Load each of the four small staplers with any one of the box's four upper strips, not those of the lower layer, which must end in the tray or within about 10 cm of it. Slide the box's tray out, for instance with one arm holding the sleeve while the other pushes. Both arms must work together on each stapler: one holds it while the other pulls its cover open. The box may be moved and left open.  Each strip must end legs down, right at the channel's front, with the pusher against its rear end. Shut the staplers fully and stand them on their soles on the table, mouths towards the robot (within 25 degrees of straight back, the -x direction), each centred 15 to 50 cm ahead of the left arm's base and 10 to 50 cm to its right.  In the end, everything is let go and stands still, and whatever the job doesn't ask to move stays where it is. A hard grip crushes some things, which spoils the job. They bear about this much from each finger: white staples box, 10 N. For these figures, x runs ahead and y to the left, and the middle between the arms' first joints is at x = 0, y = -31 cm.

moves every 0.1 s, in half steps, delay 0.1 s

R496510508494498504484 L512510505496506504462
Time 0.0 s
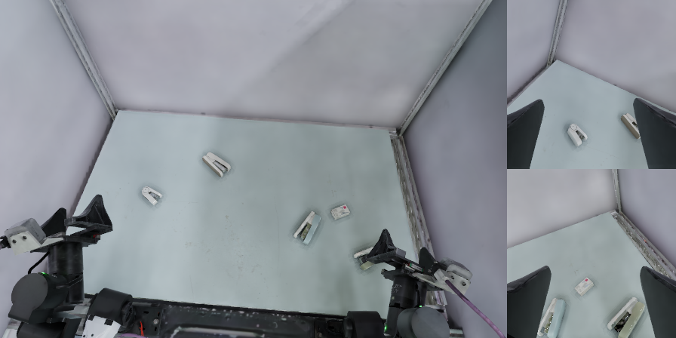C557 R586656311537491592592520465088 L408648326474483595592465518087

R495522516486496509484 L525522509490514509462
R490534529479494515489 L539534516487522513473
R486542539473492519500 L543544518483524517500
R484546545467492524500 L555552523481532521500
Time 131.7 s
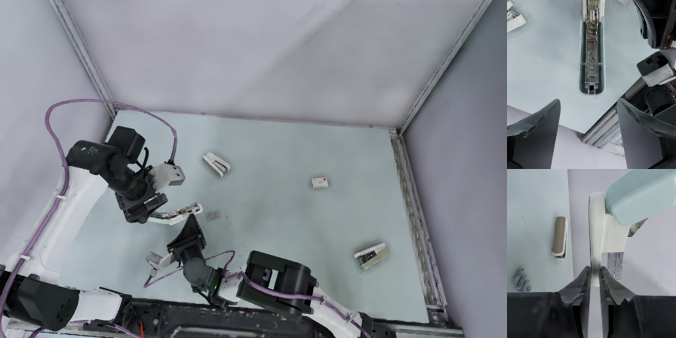C557 R457706345453501588499400501009 L433682336519597512548501413055

L515524511504506494500
L515522509504506494500
L516522507502506494500
L516518505502506494500
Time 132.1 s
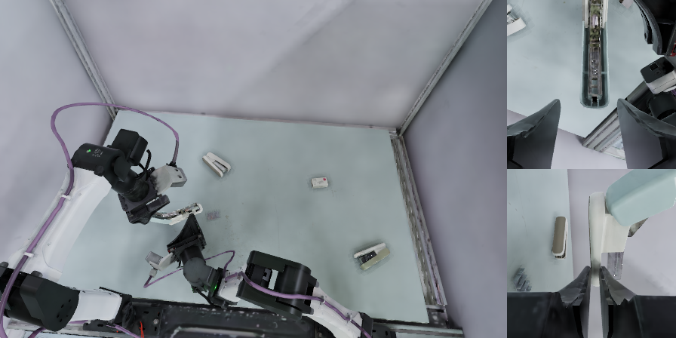C557 R457706345453501588499400501009 L433685337519597512548501412055

L514516503502506494500
L512516501500506494500
L512514501500506494500
L512512501500506494500
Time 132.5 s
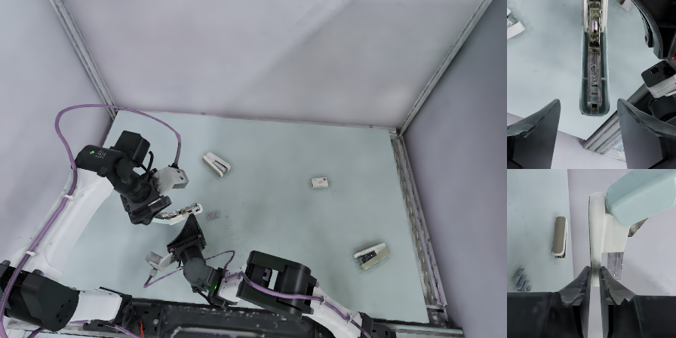C557 R457706345453501588499400501009 L434687337519597511547501412055

L512510501502506494500
L510510501500504494500
L510510499500504494500
L510508499500504494500
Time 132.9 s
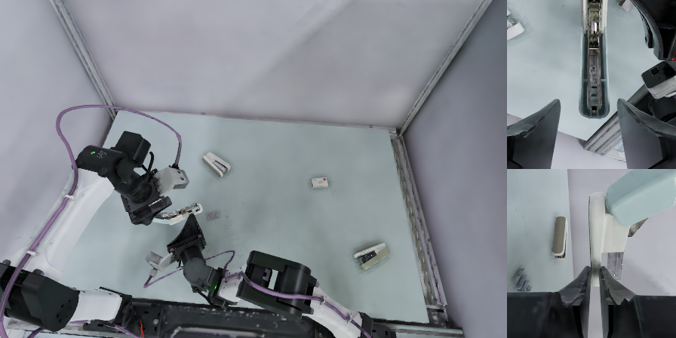C557 R457706345453501588499400501009 L434687337520597511547501412055

L508506500500504496500
L506502502
L504500502
hold
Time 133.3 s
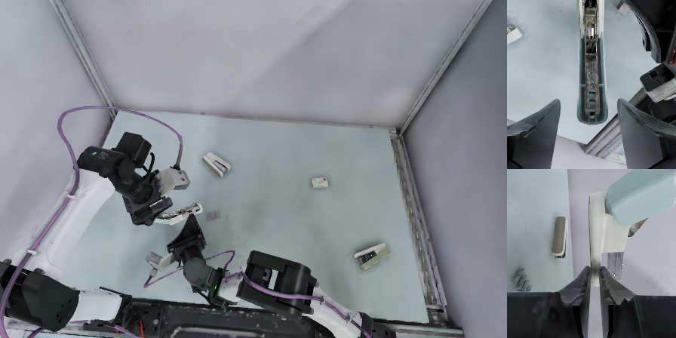C557 R457706345453501588499400501009 L435688337522597511546500411055

hold
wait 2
L500500496504500502500
L502500494508500504500
L502498494508500504495
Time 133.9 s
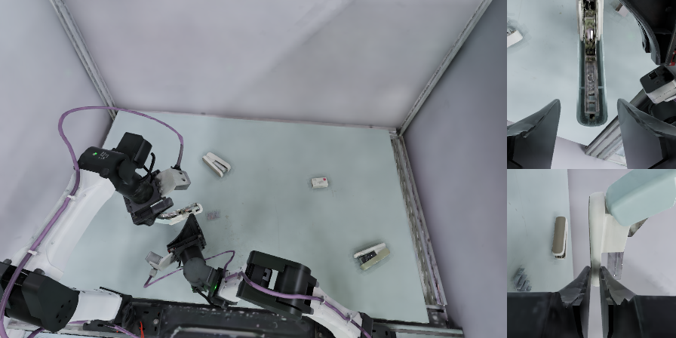C557 R457706345453501588499400501009 L436688337522597511545500411055

L498496500506498504495
L492498506504494504492
L490502507500494504492
L490502507500494504492
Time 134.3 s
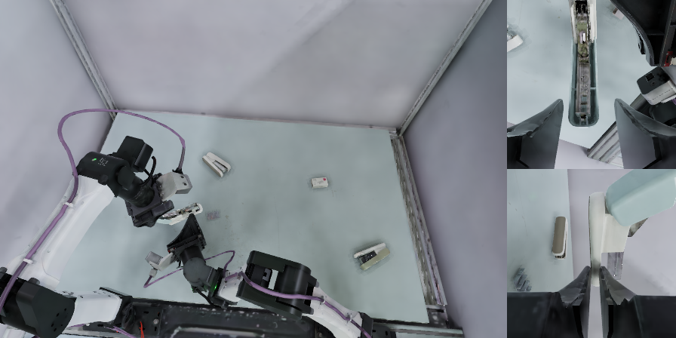C557 R457706345453501588499400501009 L437688336523596513543502410048

L490502505500494506492
L492502504500494506492
L494502504500496504492
L494502504500496502492
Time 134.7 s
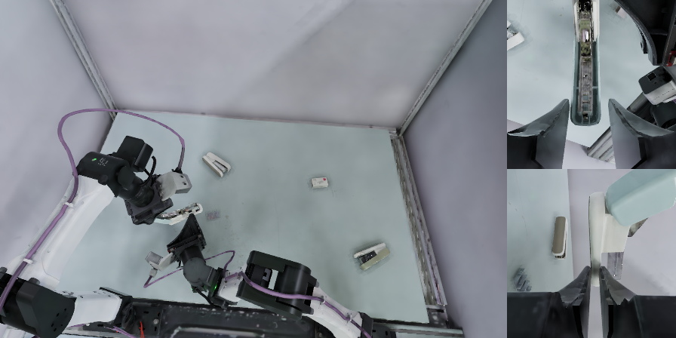C557 R457706345453501588499400501009 L436688336522597514544503410036

L498502502500498502492
L500502502498500500492
L500502500498500500492
L500502498498500500492
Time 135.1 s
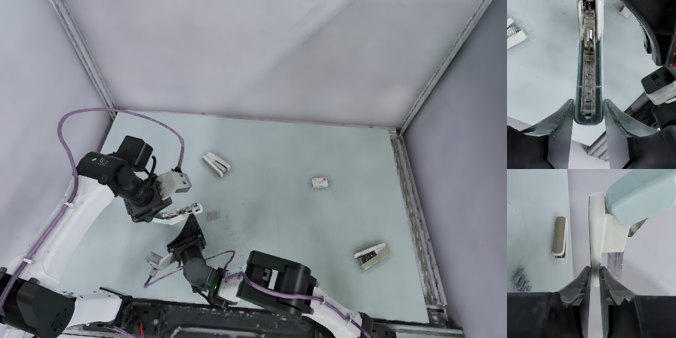C557 R457706345453501588499400501009 L436688337521597515545504411028

L502500498498500500495
L502500498498500500495
L506496500498498500506
L510492499496496500500
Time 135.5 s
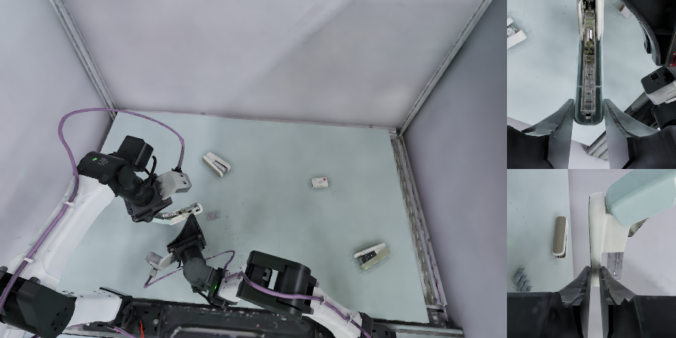C557 R457706345453501588499400501009 L436688337520597515545504411028

L520486507498494500500
L533478512500494498500
L549476521502494496500
L564472531506494492500
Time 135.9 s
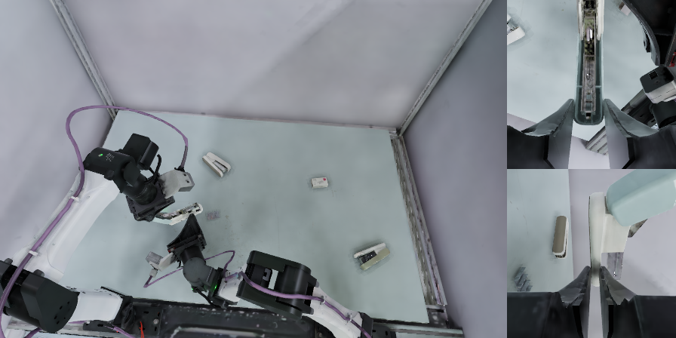C557 R457707345454501589499400501009 L437688337516598512545503411028

L578476540507494488500
R494500498 L589482545509496483500
R488500493 L595492549511496481500
R485500491 L599500553511498479500
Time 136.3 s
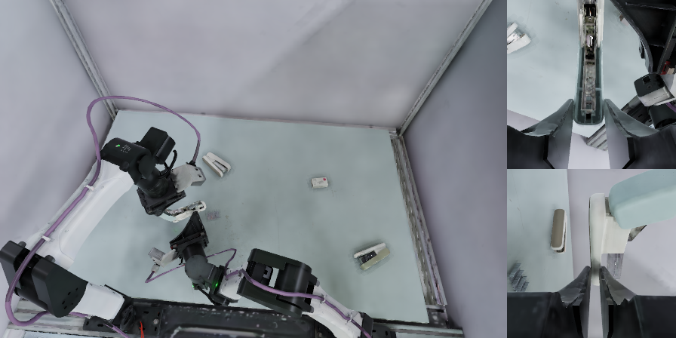C557 R459707347457501590499400501009 L443686341513599512546504411028

R485496491 L599512555511498479500
R486492493500494504492 L599520557513500479500
R488490493500496504492 L591528553513502479500
R492488496502498506492 L583532550513502481500
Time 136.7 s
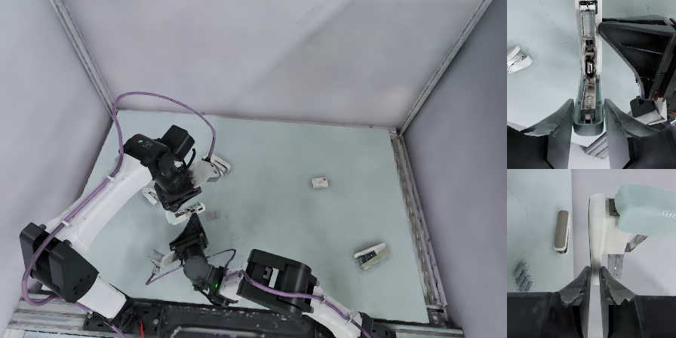C557 R458708346455504589496400502009 L452690345514598511546504411029

R498486502502500506492 L571532546511502483500
R500488506502502506492 L562536543511502483500
R502490506 L552538535509504485500
R504494506 L542536530509504489500
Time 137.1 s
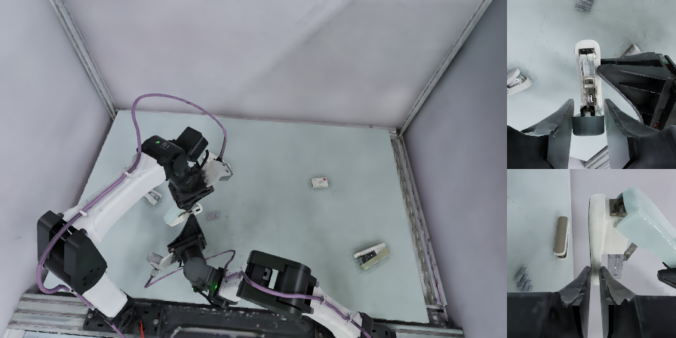C557 R457707345453502588498400501009 L459695348517598512547503412028

R506496506 L533526522510504491500
R506498506 L527522519508504494500
R508502506 L523520515508504494500
R508504506 L521520513506506494500
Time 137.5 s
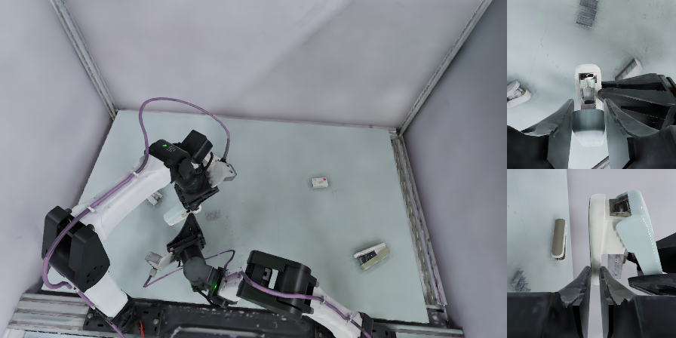C557 R456706345453500588500400501009 L462699350519597513548503412028

R508506504 L519522511504506496500
R506506504 L519522509504506496500
R506506504 L514520505504506498500
R506506504 L512516503504506498500
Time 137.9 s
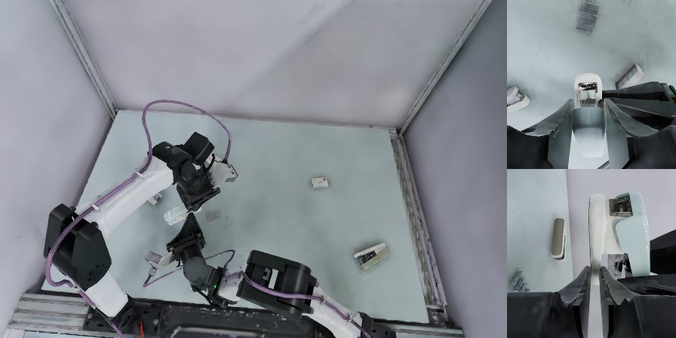C557 R456706345453500588500400500009 L463701351519597514548503412028

R504506502 L510510503502506498500
R502506502 L510508501502506498500
R502506500 L508506502502506498500
R502506500 L508504502502506498500
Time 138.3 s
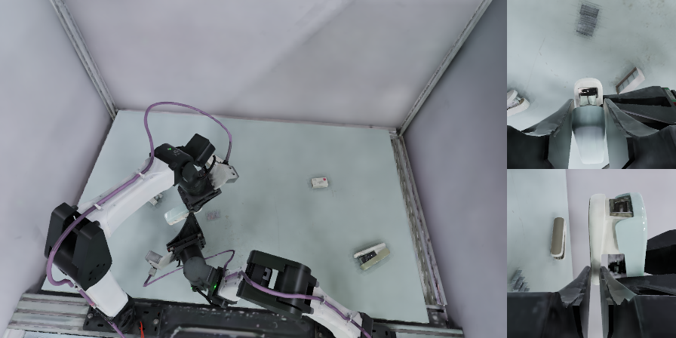C557 R457706345453500588500400500009 L463703351519597514548503412028

R502506500 L508502502502506498500
R502506500 L508504502502506498500
R502506500 L508502502502506498500
R500506500 L506502502502506498500
L506500500
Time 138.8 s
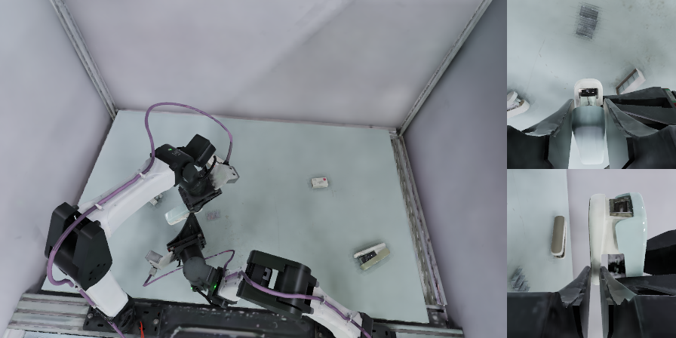C557 R457706345454501589499400501009 L463703351520597514547503412028

hold
R496502498
hold
hold
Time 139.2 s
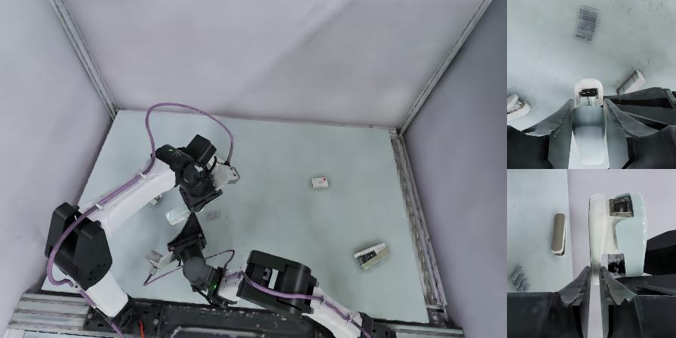C557 R457706346455501589499400501009 L464704351520597514546503411028

hold
hold
hold
hold
L500498500500500500490
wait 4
R498502500500498500514
R498500500500498500513
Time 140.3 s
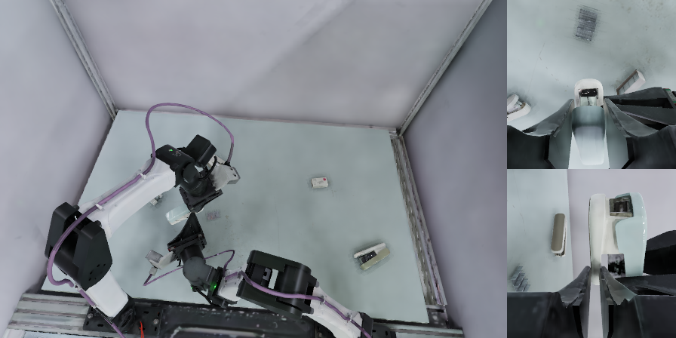C557 R457706346455501589499400501009 L464704351520597514545503411028

R498500500500498500512
hold
R506500500
R506498502
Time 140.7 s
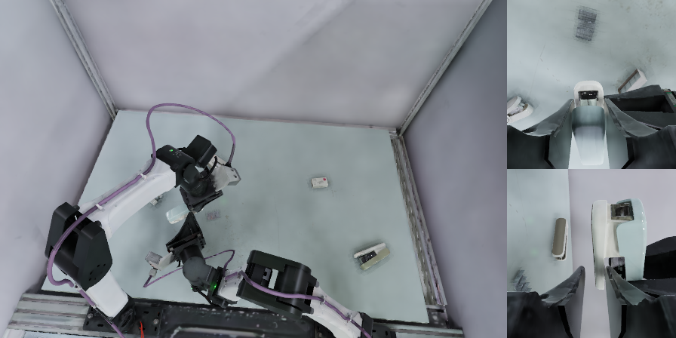C557 R456706345453502588498400501021 L464704351521597514543504410027

R514498491
R521496483500506504500
R521496483500506504500
R523498477
R525498475
R529500474498506498500
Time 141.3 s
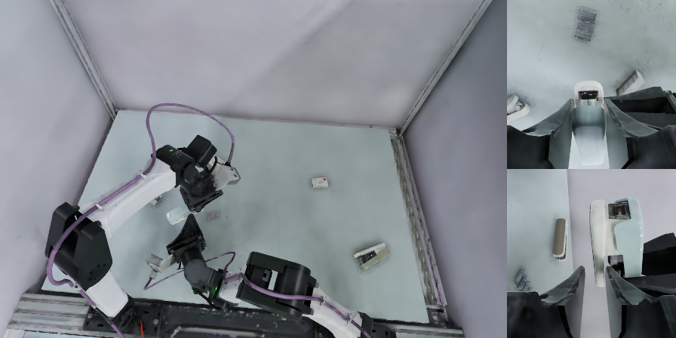C557 R457706343452500588500400500021 L464704351521597514545503411027

R525498481498506498500
R525496483498506498500
R525496483498506500500
R527502481498506498500
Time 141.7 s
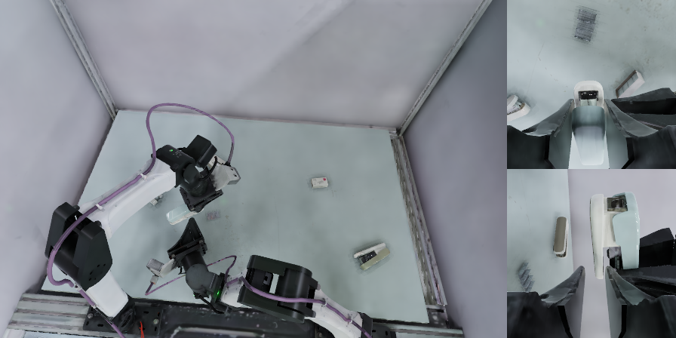C557 R458706341452501587500400501021 L464704351521597514546503411027

R525504479498506498500
R523502483498506498500
R521500489498508498500
R522498495498508500500
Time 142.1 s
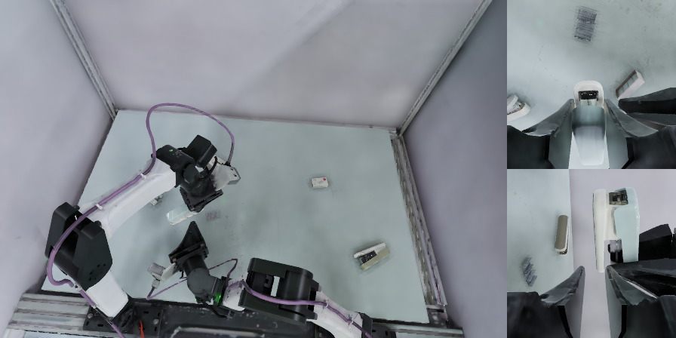C557 R459706338451501587499400501021 L464704351521597514546503411027

R520498497498508500500
R520500497498508500500
R518500497498506500500
R516500497
